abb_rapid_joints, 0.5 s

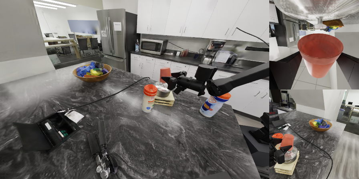R joints -14 107 59 44 22 -178, 502 -191 197, 81 -59 -8, 59 81 1, 69. Camera 625 318 428, 12 -81 -58, -98 -17 4
MoveAbsJ [-13.9,107.5,58.6,43.8,22.0,-177.6], vmax, fine, tool0;
g_MoveTo 69.2;

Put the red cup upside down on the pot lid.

MoveAbsJ [-14.3,111.0,58.3,47.5,21.7,-177.8], vmax, fine, tool0;
g_MoveTo 66.6;
